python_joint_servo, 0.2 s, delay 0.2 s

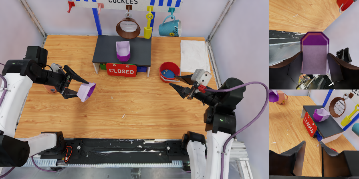R joints -15 32 41 -15 -70 -26, 209 -201 308, 57 82 -4, 79 -53 32, 29. L joints 0 70 69 -73 41 -53, 209 173 239, 20 -66 -73, 67 -45 59, 57. Camera -112 -39 855, 46 -1 -89, 0 -100 2
right.servo_j([-0.263, 0.565, 0.714, -0.267, -1.215, -0.447])
right.gripper.move(0.029)
left.servo_j([0.006, 1.221, 1.197, -1.269, 0.716, -0.930])
left.gripper.move(0.057)

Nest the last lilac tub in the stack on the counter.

right.servo_j([0.171, 0.784, 0.793, 0.036, -1.227, -0.652])
right.gripper.move(0.030)
left.servo_j([-0.284, 1.259, 1.087, -0.514, 1.201, -1.468])
left.gripper.move(0.041)
